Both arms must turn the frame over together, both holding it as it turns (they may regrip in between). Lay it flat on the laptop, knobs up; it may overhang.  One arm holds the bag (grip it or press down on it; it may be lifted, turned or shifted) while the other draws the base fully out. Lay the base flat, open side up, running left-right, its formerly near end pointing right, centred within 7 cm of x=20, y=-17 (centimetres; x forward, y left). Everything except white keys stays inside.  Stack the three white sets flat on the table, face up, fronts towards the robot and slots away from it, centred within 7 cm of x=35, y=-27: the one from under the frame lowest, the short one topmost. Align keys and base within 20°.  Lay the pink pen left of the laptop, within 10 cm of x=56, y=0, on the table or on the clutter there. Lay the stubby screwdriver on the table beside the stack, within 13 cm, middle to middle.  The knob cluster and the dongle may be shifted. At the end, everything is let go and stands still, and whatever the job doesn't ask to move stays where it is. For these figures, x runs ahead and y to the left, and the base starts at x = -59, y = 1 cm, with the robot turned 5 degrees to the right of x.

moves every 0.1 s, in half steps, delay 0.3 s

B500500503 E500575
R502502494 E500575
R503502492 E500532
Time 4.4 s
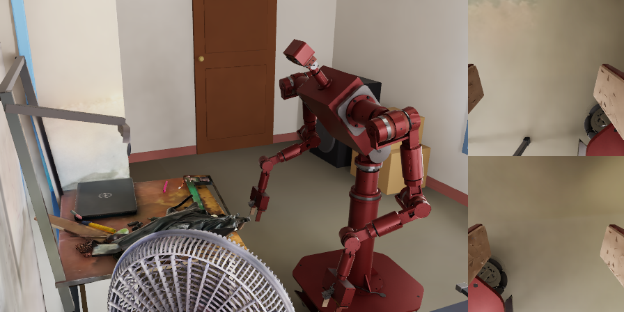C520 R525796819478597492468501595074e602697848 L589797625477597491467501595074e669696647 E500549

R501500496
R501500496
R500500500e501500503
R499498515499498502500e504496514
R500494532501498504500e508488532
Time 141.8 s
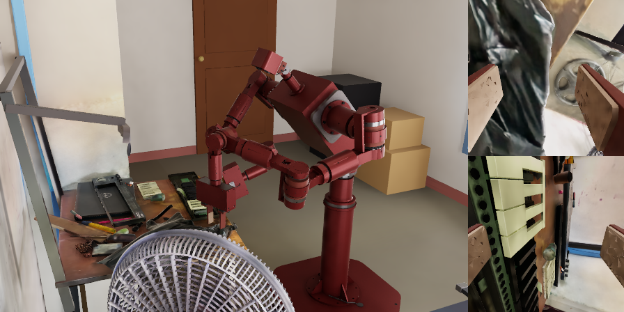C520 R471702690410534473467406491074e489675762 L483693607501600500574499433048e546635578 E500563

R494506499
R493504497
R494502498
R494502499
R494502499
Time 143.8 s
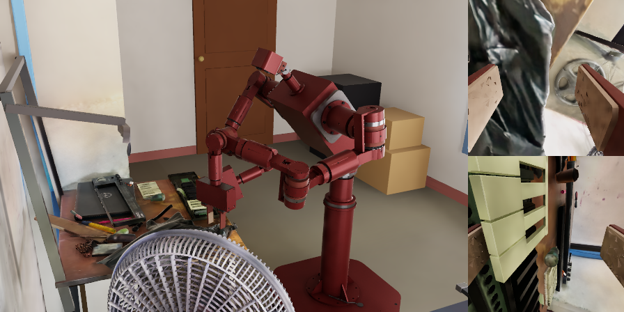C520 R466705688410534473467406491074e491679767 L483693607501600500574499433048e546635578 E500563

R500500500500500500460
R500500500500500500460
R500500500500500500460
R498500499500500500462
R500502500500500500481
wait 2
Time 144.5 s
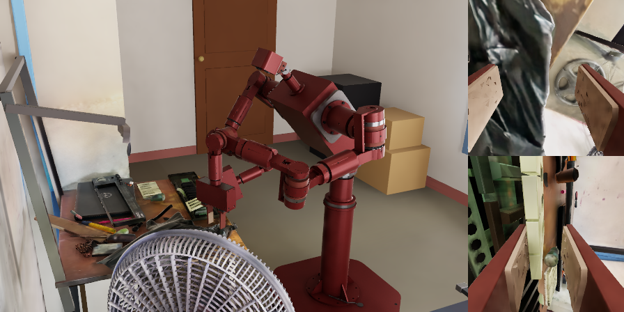C520 R466705688410534473467406491012e491679767 L483693607501600500574499433048e546635578 E500563

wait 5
R500488500
R500476500
R500482500
R500482500
R500476500
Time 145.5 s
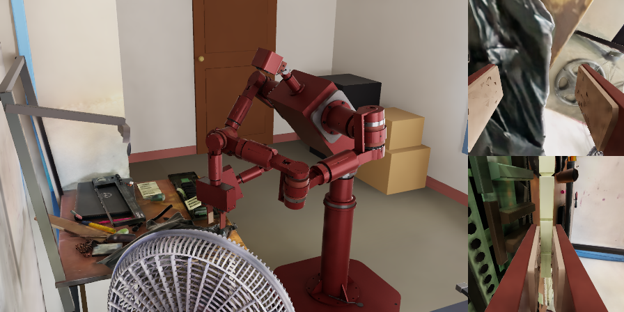C520 R466704689410534473467406491005e491679767 L483693607501600500574499433048e546635578 E500563

R498472499
R498472499
R500470500
R500476500e503502497
R500490500e506506501
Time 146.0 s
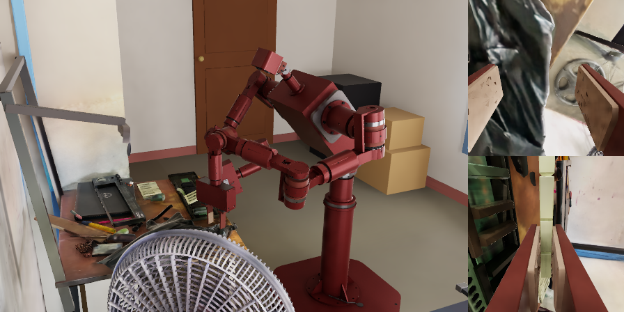C520 R465698689410534473467406491005e489677766 L483693607501600500574499433048e546635578 E500563

hold
hold
hold
R489500500501498503496e489494504
R465504500501490507496e460480522
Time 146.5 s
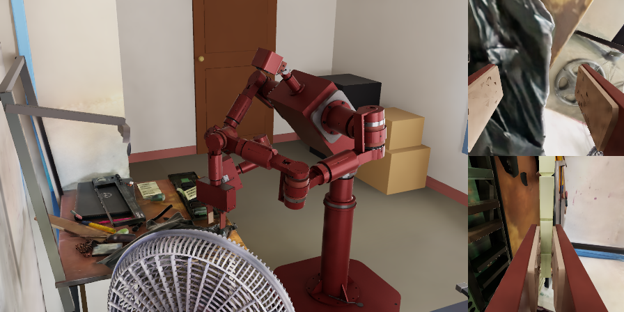C520 R466694689410534474467406491005e488676766 L483693607501600500574499433048e546635578 E500563

R434510506502482510496e421456546
R403518523504476511496e395430570
R379522548508478508496e387404590
R357524584511484500496e388378608
R353520617510492491496e407364619
R354512650510504487496e430356626
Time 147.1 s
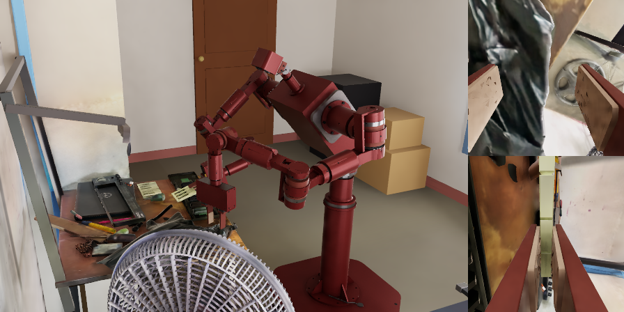C520 R450697691413529461475404485005e473665777 L483693607501600500574499433048e546635578 E500563

R373500663505512483496e458366621
R401494653500516480496e480384611
R430490626496518483496e497414586
R462492577498512490496e502450551
R487496529e502480520
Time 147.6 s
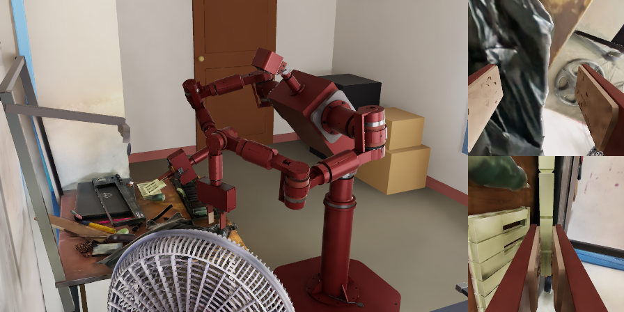C520 R415701725417542463464409479005e453633806 L484693607501600500574499433048e546635578 E500563

R497496503
R500498500
hold
hold
hold
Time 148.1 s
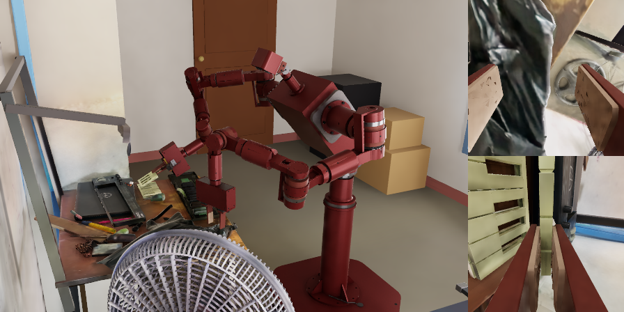C520 R408700740417546468457411483005e452622817 L483693608501600500574499433048e545635578 E500563

hold
R500506500
R500510500
R500510500
R500510500
R502508501
R502508501
R500508500
R500508500
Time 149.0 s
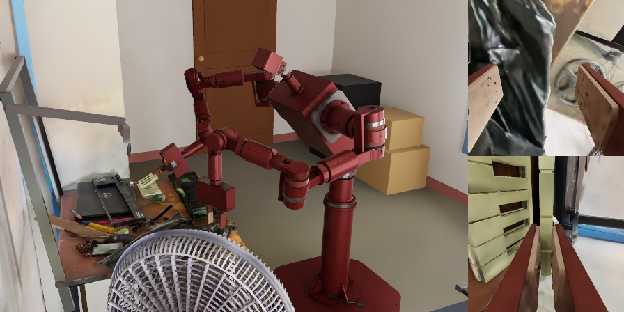C520 R408702740418547468457411483005e452623817 L483693608501600500574499433048e545635578 E500563

R500506500
R500504500
R500504500
R502506501
R502506501
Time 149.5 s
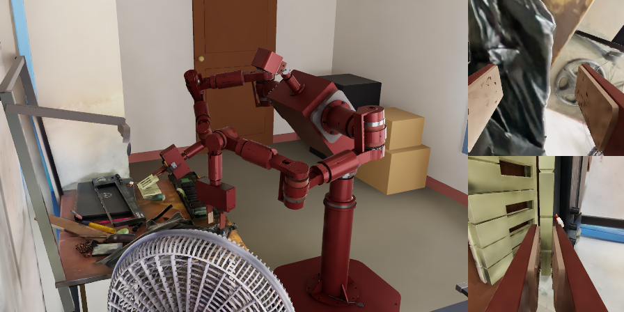C520 R408704740418547468457411483005e452625817 L483693608501600500574499433048e545635578 E500563

R500506500
R500504500
R500504500
R500506500
R500506500
